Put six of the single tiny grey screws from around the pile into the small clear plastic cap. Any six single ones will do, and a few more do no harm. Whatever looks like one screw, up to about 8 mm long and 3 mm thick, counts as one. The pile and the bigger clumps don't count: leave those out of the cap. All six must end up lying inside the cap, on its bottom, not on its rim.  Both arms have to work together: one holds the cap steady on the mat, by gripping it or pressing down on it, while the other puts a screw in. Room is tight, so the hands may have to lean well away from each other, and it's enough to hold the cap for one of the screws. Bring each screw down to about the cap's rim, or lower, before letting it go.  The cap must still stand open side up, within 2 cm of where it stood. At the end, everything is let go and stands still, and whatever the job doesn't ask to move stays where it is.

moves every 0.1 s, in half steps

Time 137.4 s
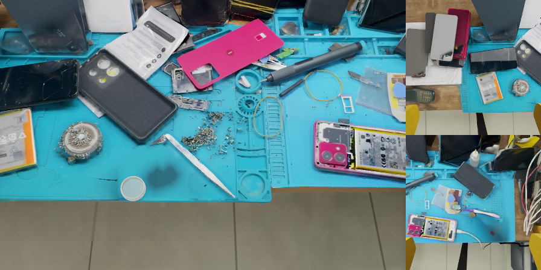C563 R596556323500588548600498503093 L421558323502589547600498499093

R476512499494508502460 L508510492504510498460
R450524499490516505460 L515520483506522498460
R430538498486520505460 L525528475508528496473
R428544496484526505460 L533520472514532495492
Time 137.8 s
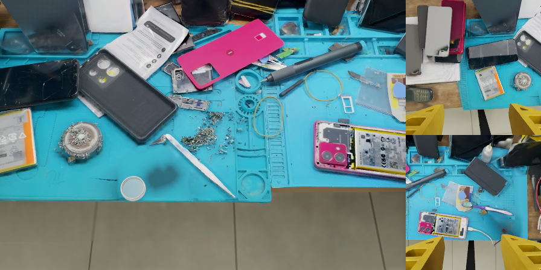C563 R586560323498590544600501502034 L422564320505589545600498492049

R440542497486530503469 L535514476518532493500
R442542499488534503488 L537518478518532493500
R442546499488534501500 L539522480516530493500
R438544501490534501500 L541526478516532493500
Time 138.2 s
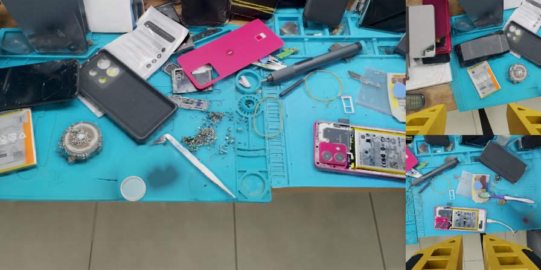C563 R574566322500593536600503494013 L426569315513587547598497480047

R436544505492532500500 L541526478516532493500
R436544507492534500500 L541526478518532493500
R436544507492532500500 L539526478518530491500
R436544505492532500500 L539528478516530491500
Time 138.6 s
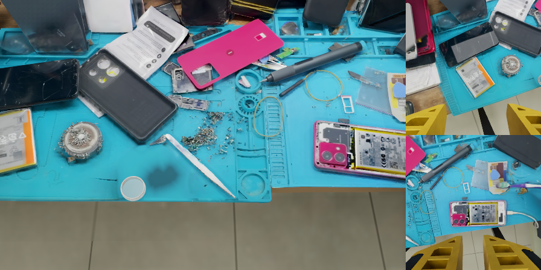C563 R561573322501596529599503484013 L431576310520585548595496468047

R434544506494532500500 L539528480516532491500
R434544504494530500500 L539528480516532491500
R434546506494530500500 L539530480516532491500
R432546506494530500500 L539530478516532491500
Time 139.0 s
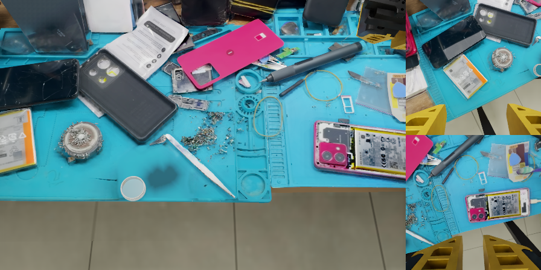C563 R549581322503597523596503474013 L435583306528583548590495456047

R432544508494528500500 L541530478516532491500
R428540508494528500500 L539530478516530491500
R426534510496528502500 L539532478516532491500
R424532508496526504500 L539532478516530491500
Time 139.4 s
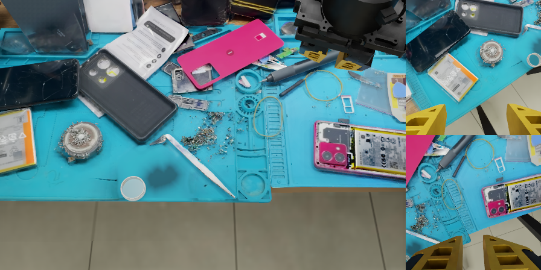C563 R537590322506598517593501464013 L439590302535581547583496445047

R424536504494526504500 L539532478515532489500
R422540502492524506500 L539532478515532489500
R422542500490524507500 L539532478515532489500
R422546500490524507500 L539532478515532489500
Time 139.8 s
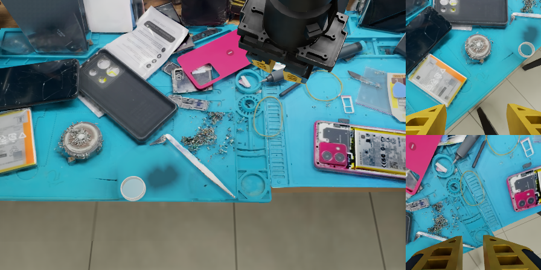C563 R525597323505599513589501455013 L442598298542579545576496435047

R422546498488524507500 L539532478515532489500
R422548498488522507500 L539532478515530489500
R424552496488522507500 L537530478515530489500
R426554496488522505500 L535526480515530487500
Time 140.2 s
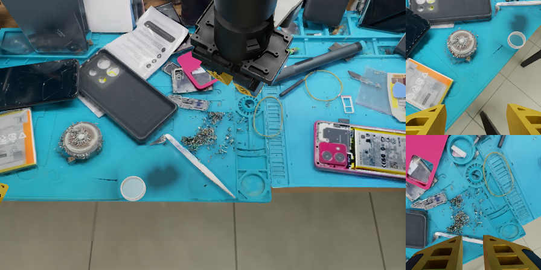C563 R513606324503600508585501447013 L446605294549576542567499426047

R428554496486522505500 L533522482513528487500
R450538495490518503500 L527510488511522489500
R460536494490516503500 L526504491509516489500
R468534492490514503500 L524502493509510489500
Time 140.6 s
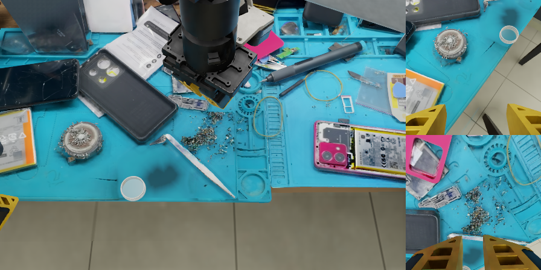C563 R506612325502600503581501441013 L447609293552575541561500421047

R466536496490512503500 L525504489505508490500
R468538494490512501500 L523504489503506490500
R473530491492510498500 L523500489503506490500
R479524491494506498500 L520498491501504488500
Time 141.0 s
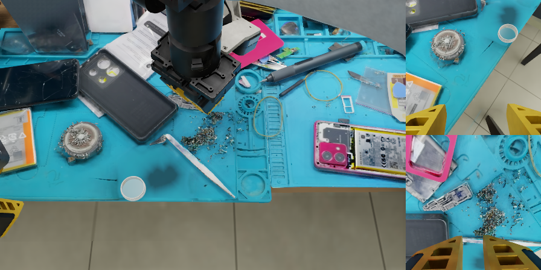C563 R501618326500600501578500437013 L448610292553574542559504420047

R485520491496504498500 L520496491499504488500
R487520491 L518494493499504488500
R488524493 L518494493499504488500
R489528491496502496500 L518494491497504488500
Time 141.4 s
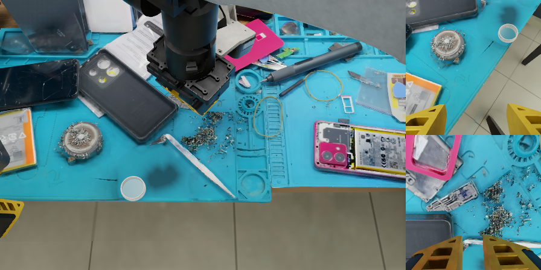C563 R500619326499600501577501436013 L448610292553574542559504420047

R489528491494502496500 L518494491497504488500
R491522488494502496500 L516496491497502490500
R495516488496500496500 L514498491498502492500
R495510488 L510500491498500494500
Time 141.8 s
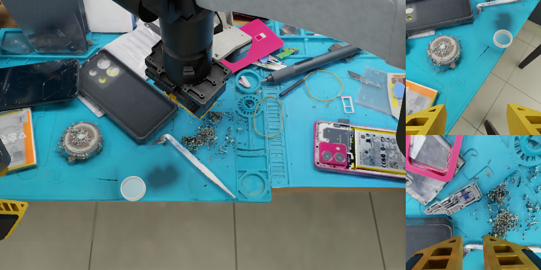C563 R499621326499600500577501436013 L450610292556572542558502419047

R497510488 L506500494
R499510488496500496500 L502500496
R499510488494500496500
R501508488494502496500
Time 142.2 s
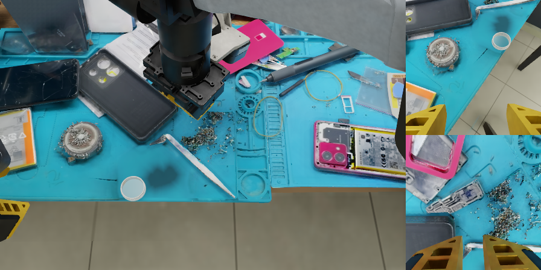C563 R498622326499600500577501436013 L451610292557571542558501419047

R501508490496502496500
R504502492
R504498494
R506498496
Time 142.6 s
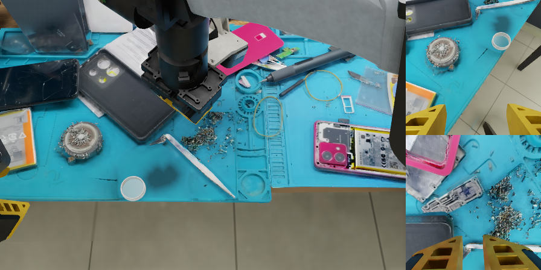C563 R498623325499600500577500436013 L451610292557571542559501419047

R506498498
R506498498
R504498498
hold
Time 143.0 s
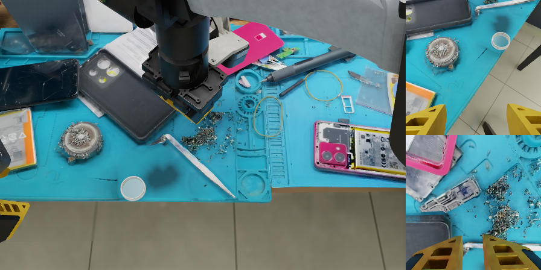C563 R498623325500600499577499436013 L451610291557571542559501419047

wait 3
R500510500
R500516500
R500522498
R500528498
R500532498
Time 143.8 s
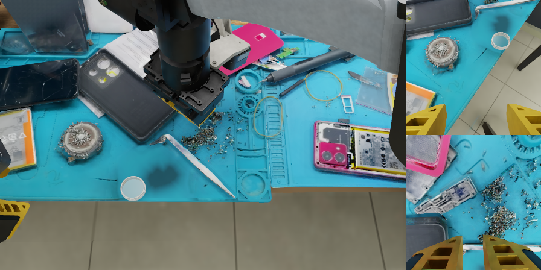C563 R499623324501600498577498436013 L451610291557571542559501419047

R496534500
R494534502
R492530502
R492524502
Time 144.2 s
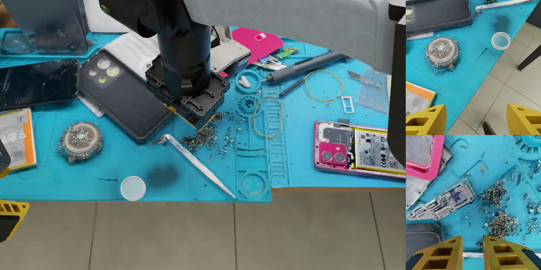C563 R499626324502600498576497436013 L451610291557571542559501419047

R492518502
R494516502
R494516500
R496514500
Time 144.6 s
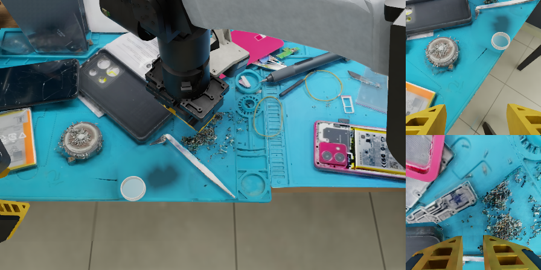C563 R499627324501600498576498436013 L451610291557571542559501419047

R496508502
R496504502
hold
hold
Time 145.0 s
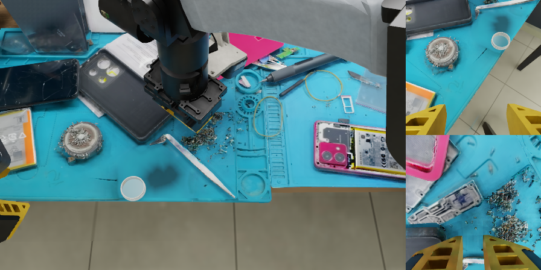C563 R498628324500600499577499436013 L451610291557571542559501419047

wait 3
R502502500
R500504500
R500506502
R500506502
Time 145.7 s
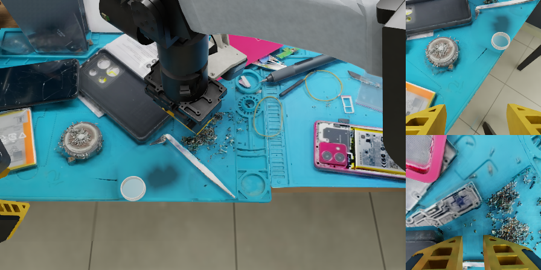C563 R498629324501600499577498436013 L451610291557571542559501419047

R500506502
R498506502
R498510502
R498512502
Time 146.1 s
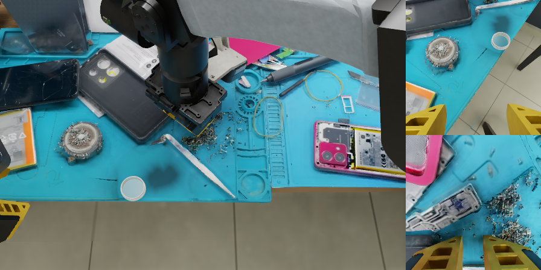C563 R499630324501600498577498436013 L451610291557571542559501419047

R498512502
R498512502
R498512502
R498512502
R498512502
R498512502
R498512502
R498512502
R498512502
R498512502
R498512502
R498512502
R498512502
R498512502
R500506500502500502488
R500500500502500502488
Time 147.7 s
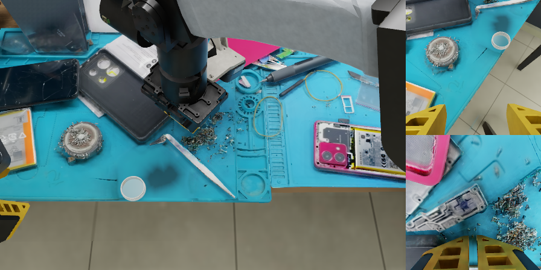C563 R498630325500600500577500436002 L451610291557571542559501419047

R506476496
R506450496
R495438480500500500500
R482426467500502504500
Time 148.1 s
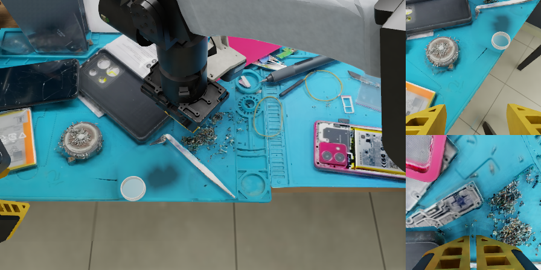C563 R498629324501600499576499436001 L451610291557571542559501419047

R463426448502502508500
R452424434505504510500
R455422442505504512500
R453418444507506514500
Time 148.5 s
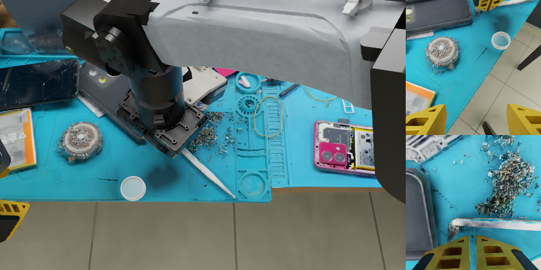C563 R491628313501600498577498436001 L451610291557571542559501419047

R457420450507508514500
R460422456507508514500
R468426466507508514500
R473430473507508514500
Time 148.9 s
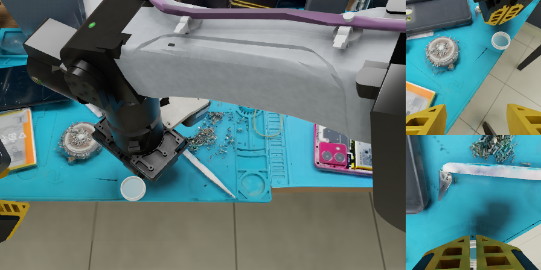C563 R485626305499600499576500435001 L451610291557571542559501419047

R477432481507508514500
R477434485507506514500
R477434487507504516500
R477436489507504516500
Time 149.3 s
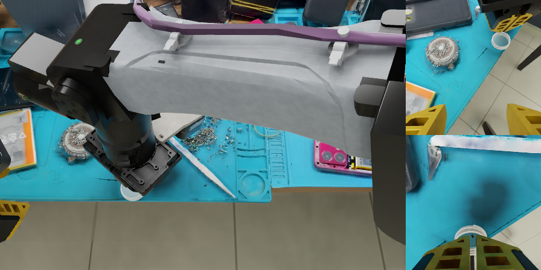C563 R483626301499600499575500434001 L451610291557571542559501419047

R478436493507502516500
R478442495507502516500
R478446497507502516500
R478450499507502516500
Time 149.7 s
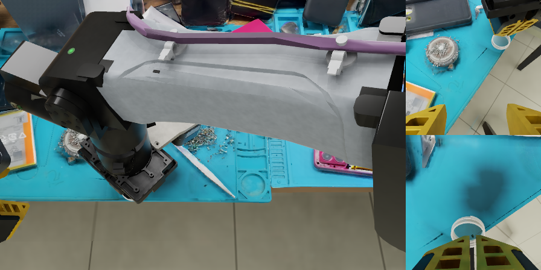C563 R482625299498600499574501433001 L451610291557571542559501419047

R480450503507502516500
R484450507507502516500
R486450507507502514500
R488450507507500514500
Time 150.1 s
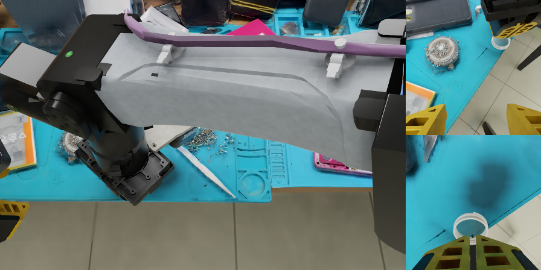C563 R481625299497600500574502433001 L451610291557571542559501419047

R490450507507500514500
R490450507507500514500
R490454507507500512500
R492470504504500508500
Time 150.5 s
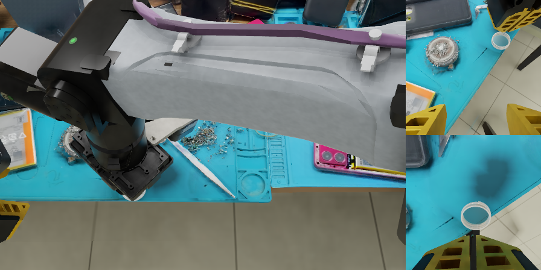C563 R480620299492600502573507433001 L451610291557571542559501419047

R496490502
hold
R498504502
hold
R498504502
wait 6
R498516502
R496526504
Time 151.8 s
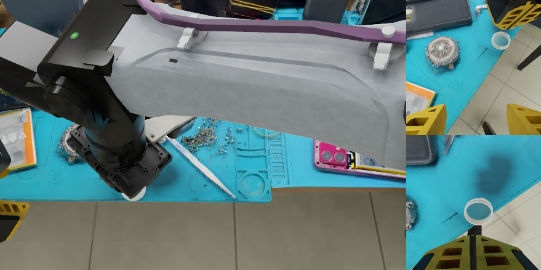C563 R479619299490599503573509433001 L451610291557571542559501419047

R496532504
R502540502
R508546500498500494500
R512554497498500492500
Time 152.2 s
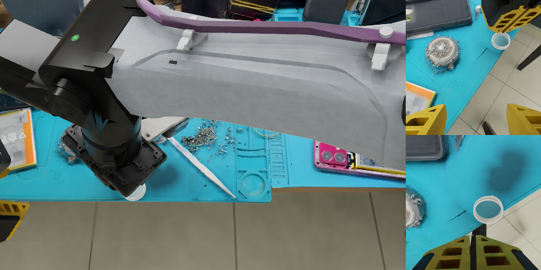C563 R477619300487599504573512433001 L451610291557571542559501419047

R514554495497500490500
R514552495497500490500
R514552495497500490500
R516548495497500490500
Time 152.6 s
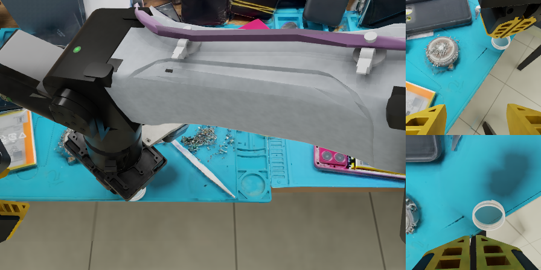C563 R477622300487599504573512433001 L451610291557571542559501419047

R516544495497500490500
R516538497497500490500
R516536497497500490500
R518536495495500490500
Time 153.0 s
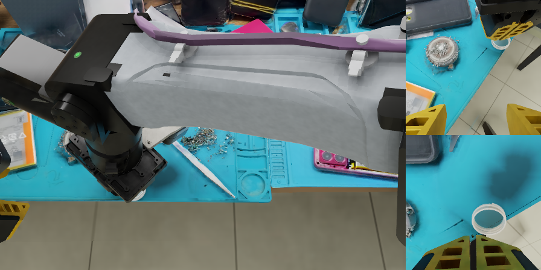C563 R477624300488599504573511433001 L451610291557571542559501419047

R516532495496500492500
R512518497
R504504502
R500496502
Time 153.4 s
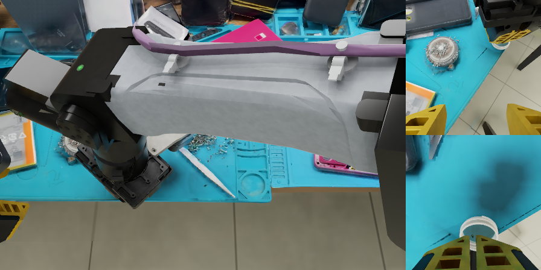C563 R479628299492600503574508433001 L451610291557571542559501419047

hold
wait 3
R500498500500500500514
R500498498500500500508
hold
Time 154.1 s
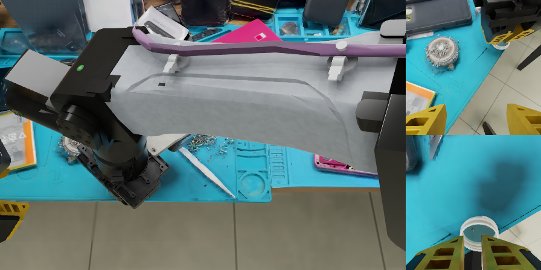C563 R479628299492600503574508433010 L451610291557571542559501419047

hold
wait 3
R500472500
R500446500
R516434505500494498500
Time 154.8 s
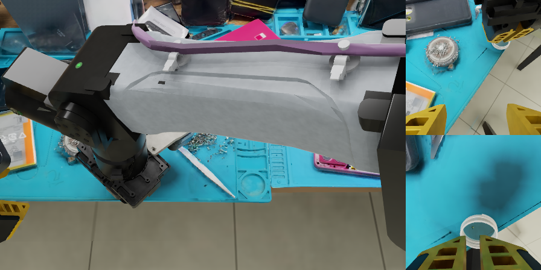C563 R479626299492600503574508433007 L451610291557571542559501419047

R535430510500490496500
R565440515498486494500
R585440521498484494500
R579448518498486494500
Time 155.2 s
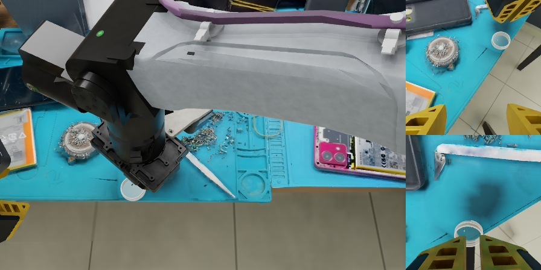C563 R487621303494600502576506435007 L451610291557571542559501419047

R579456516498482494500
R581466512498480494500
R576474506496482494500
R571470510498480496500
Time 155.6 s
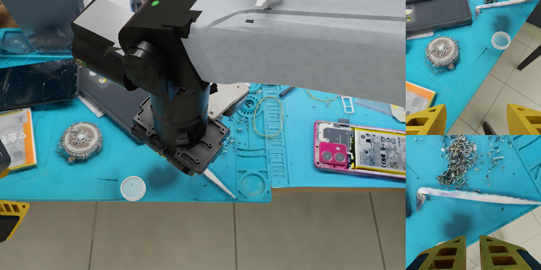C563 R498619305498600500580502440007 L451610291557571542559501419047

R567470514498480498500
R556476507498476496500
R540480504498476496500
R520500499498480496500
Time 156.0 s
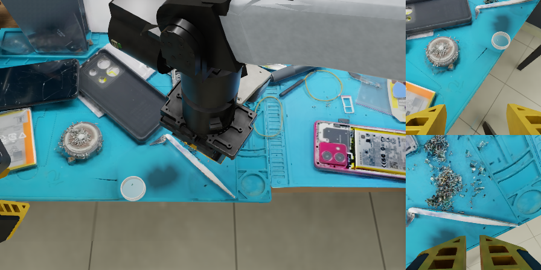C563 R505619308500600499584500446007 L451610291557571542559501419047

R512516497498486496500
R506518496498490498500
R500524502500494500500
R494526504
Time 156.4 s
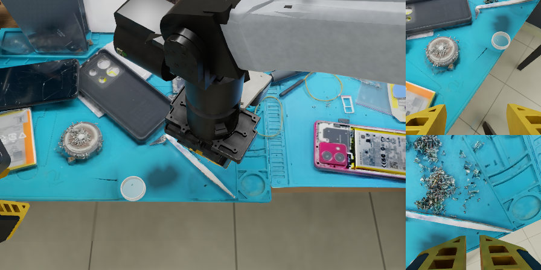C563 R507621307501600498586498449007 L451610291557571542559501419047

R494530504
R494530504
R494530504
R494526504
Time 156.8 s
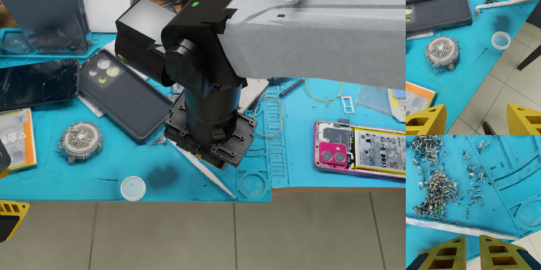C563 R506624308500600499586499449007 L451610291557571542559501419047

R496526504
R496526502
R498526502
R498520502
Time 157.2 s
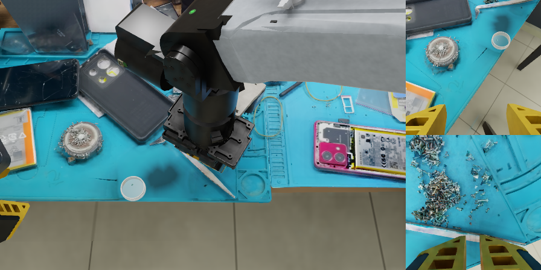C563 R505626308500600499586500449007 L451610291557571542559501419047

R500516500
R500512500
R500512500
R502512500
R502512500
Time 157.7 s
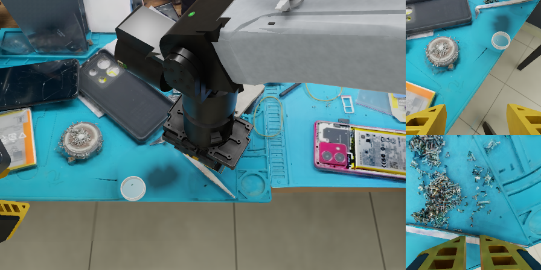C563 R505627308500600499586500449007 L451610291557571542559501419047

R502510500
R502506500
hold
hold
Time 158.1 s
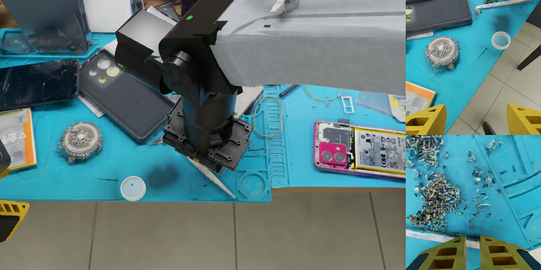C563 R505628308501600499587499450007 L451610291557571542559501419047

hold
R502502504
R502504506
R502504506
R502506504
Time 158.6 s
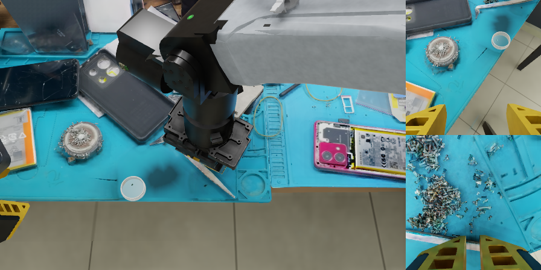C563 R506628309501600499587499450007 L451610291557571542559501419046

R502508502
R502510502
R500512502
R500516502
